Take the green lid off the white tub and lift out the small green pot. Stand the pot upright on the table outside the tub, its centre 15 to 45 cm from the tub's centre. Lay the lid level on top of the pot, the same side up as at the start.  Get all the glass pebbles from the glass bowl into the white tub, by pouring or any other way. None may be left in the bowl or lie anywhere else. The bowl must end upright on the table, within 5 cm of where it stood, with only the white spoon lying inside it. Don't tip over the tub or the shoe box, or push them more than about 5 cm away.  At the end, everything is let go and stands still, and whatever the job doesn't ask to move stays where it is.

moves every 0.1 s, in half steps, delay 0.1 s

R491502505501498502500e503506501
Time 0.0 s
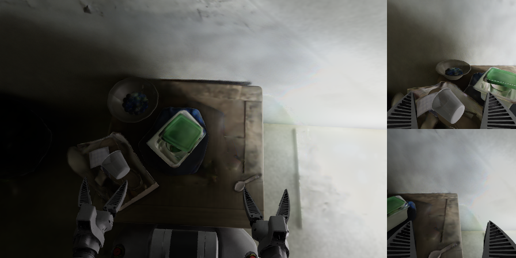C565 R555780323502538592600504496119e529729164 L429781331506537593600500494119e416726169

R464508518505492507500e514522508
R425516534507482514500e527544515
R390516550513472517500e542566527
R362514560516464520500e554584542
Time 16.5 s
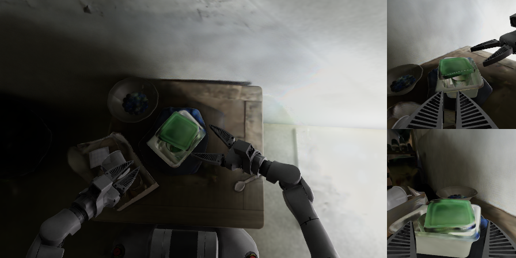C565 R503803376416524549551502586119e581767249 L449790346552546572576512437021e383746203

R461514527
R475508520
R483508517
R480514516
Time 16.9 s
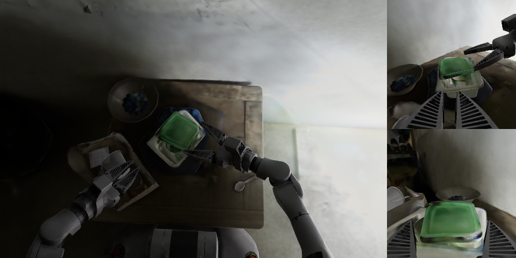C565 R496805379416524549550502586119e577769253 L449790346552546572576512437021e383746203

R488510513
R491502504
R489502493
R491502493
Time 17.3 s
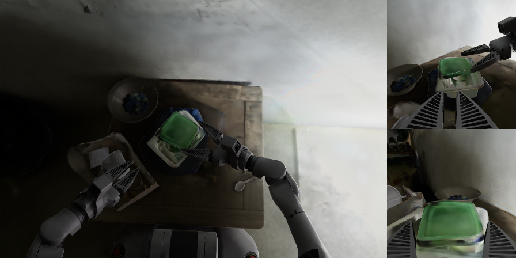C565 R494806381416524549551502586119e575769255 L449790346552546572576512437021e383746203

R492508490
R492508490
R491508488
R495506493
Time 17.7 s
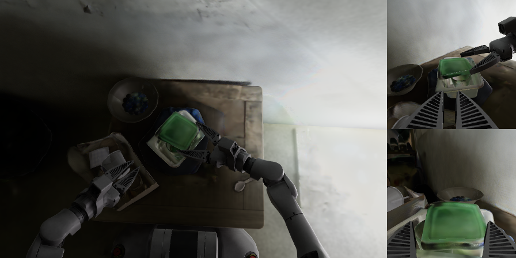C565 R491805379416524549551502586120e574770253 L449790346552546572576512437021e383746203

R495506493
R495508491
R494508489
R495508491
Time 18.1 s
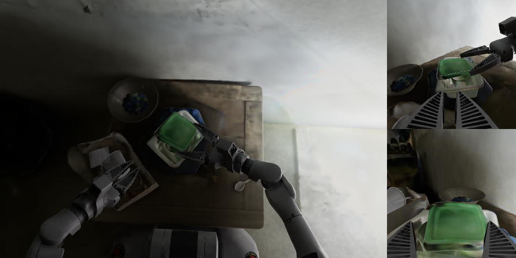C565 R490805378416523549551502586120e574770252 L449790346552546572576512437021e383746203

R498508494
R500508496
R501506497
R502506499
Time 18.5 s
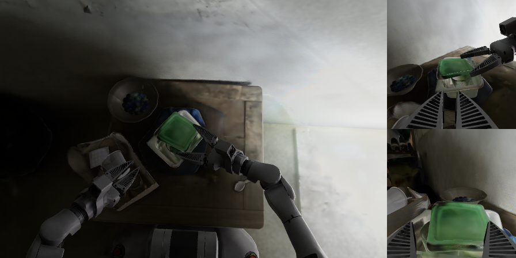C565 R489805377416524549551502586120e574770251 L449790346552546572576512437021e383746203

R502508499
R502508499
R502506499
hold
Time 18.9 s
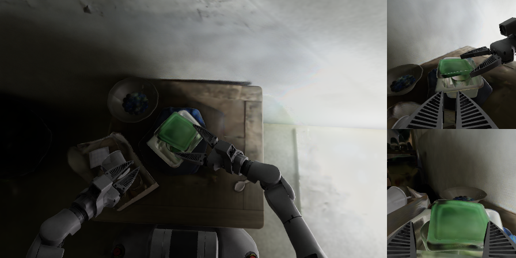C565 R489806377416524549551502586120e575770251 L449790346552546572576512437021e383746203

hold
hold
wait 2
R502490499
R503478501
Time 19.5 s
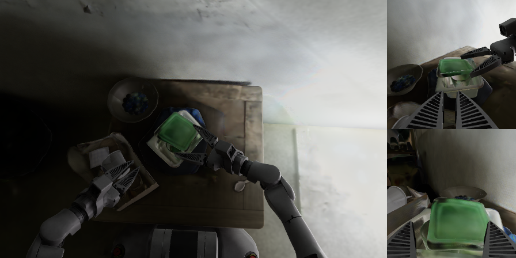C565 R489806377416524549551502586120e575770251 L449790346552546572576512437021e383746203

R515480505495498493500
R526486507493498488500
R522484509496498489500
R518486508496496491500
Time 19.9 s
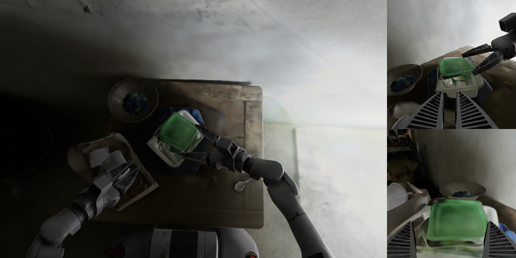C565 R492805376417531547550503586120e578768253 L449790346552546572576512437021e383746203

R516488509495496493500
R514486508496498495500
R510486505498498494500
R510488505498498494500
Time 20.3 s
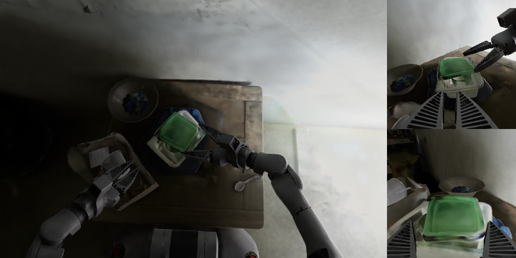C565 R495805377419538544549503587120e581766255 L449790346552546572576512437021e383746203

R511488507498498494500
R508488505498498494500
R503488503
R501490502
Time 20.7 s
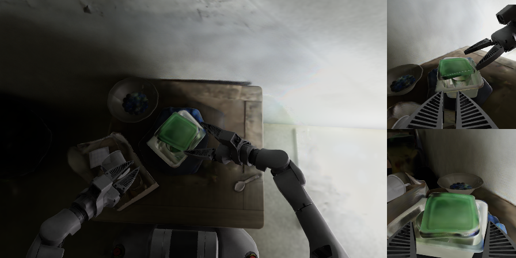C565 R497804378420542543548502587120e583764257 L449790346552546572576512437021e383746203

R498492501
R498492501
R498492501
R498492501
R498492501
R498496501
